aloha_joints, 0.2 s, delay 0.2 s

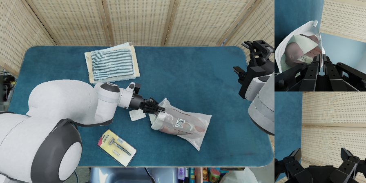R joints -27 -12 21 -132 92 160 125, 620 -306 403, 84 22 -50, 48 13 87, 85. L joints -1 40 -10 -116 -84 103 7, 486 -86 105, -16 -98 -14, 19 -17 97, 6. Camera 270 15 871, 36 3 -93, 11 -99 1
[-0.025, 0.691, -0.181, -2.032, -1.459, 1.802, 0.131, 0.07, -0.471, -0.201, 0.371, -2.304, 1.614, 2.793, 2.189, 1.00]

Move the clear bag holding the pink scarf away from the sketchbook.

[-0.048, 0.591, -0.217, -2.075, -1.503, 1.826, 0.073, 0.00, -0.471, -0.201, 0.371, -2.304, 1.614, 2.793, 2.189, 1.00]
